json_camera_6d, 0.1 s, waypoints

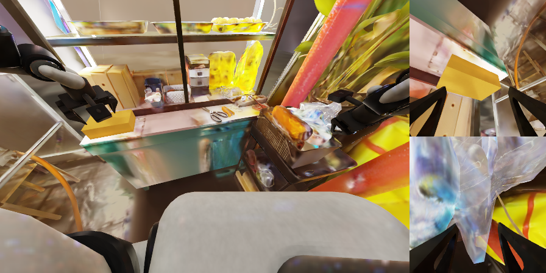R 513 -32 427, 31 35 88, 89 -43 -14, 57. L -387 -76 421, -24 53 81, -64 54 -55, 90. Base. Camera 411, 0 -70 -71
{"right": {"position": [0.513, -0.032, 0.427], "rotation": [-0.327, -0.830, 0.451, 0.891, -0.430, -0.145], "gripper": 0.057}, "left": {"position": [-0.387, -0.076, 0.421], "rotation": [0.731, 0.648, -0.212, -0.639, 0.542, -0.546], "gripper": 0.090}, "base": [0.000, 0.000, 0.000]}

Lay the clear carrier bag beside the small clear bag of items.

{"right": {"position": [0.523, -0.053, 0.406], "rotation": [-0.326, -0.836, 0.441, 0.893, -0.425, -0.147], "gripper": 0.052}, "left": {"position": [-0.388, -0.077, 0.421], "rotation": [0.730, 0.652, -0.206, -0.641, 0.547, -0.539], "gripper": 0.089}, "base": [-0.001, 0.000, 0.001]}
